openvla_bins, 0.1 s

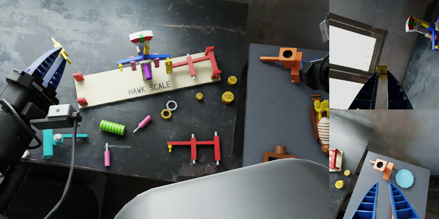R 328 -102 757, -3 -31 95, 98 -21 -3, 22. L -212 -109 676, 42 -84 33, 26 46 85, 16. Camera 869, 0 -29 -96

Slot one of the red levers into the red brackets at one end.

128 128 128 128 128 128 53 133 130 128 126 136 123 0
